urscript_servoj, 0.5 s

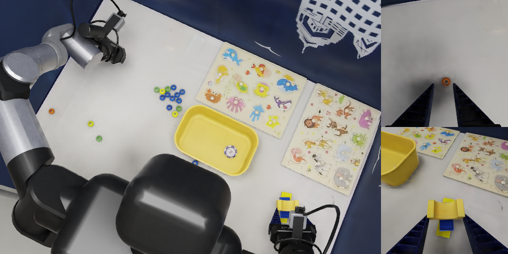R joints 44 -50 5 -129 -45 15 -104, 231 -286 73, 72 29 -63, 38 -93 0, 60. L joints -69 69 -100 -70 97 20 79, 492 386 40, 46 -8 -88, -17 -99 0, 36. Camera 36 -67 1397, 23 10 -97, 40 -92 0
servoj([0.7732, -0.8666, 0.0865, -2.2449, -0.7870, 0.2667, -1.8169]) # right
rq_move(107) # right
servoj([-1.2025, 1.2042, -1.7395, -1.2273, 1.6939, 0.3538, 1.3821]) # left
rq_move(167) # left

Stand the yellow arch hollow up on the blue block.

servoj([0.7447, -0.8619, 0.1213, -2.1984, -0.7858, 0.2409, -1.8308]) # right
rq_move(133) # right
servoj([-1.1738, 1.1617, -1.7329, -1.1795, 1.7051, 0.3337, 1.3992]) # left
rq_move(170) # left
